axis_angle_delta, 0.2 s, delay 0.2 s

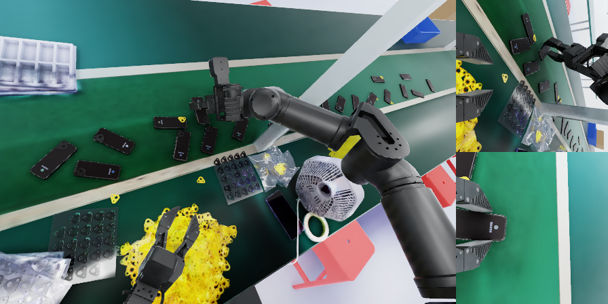R 695 -161 39, 54 1 -84, -2 -100 -2, 47. L 342 34 88, 60 -66 -45, -74 -67 0, 42. Camera 297 162 691, 26 -46 -85, -38 -86 34

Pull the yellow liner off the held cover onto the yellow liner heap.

right position: 1.5 -1.2 -1.3; rotation: -0.90 -0.44 0.04 1.1; gripper: 0.3
left position: 1.9 -0.7 0.4; rotation: -0.32 -0.27 0.91 3.5; gripper: 4.2
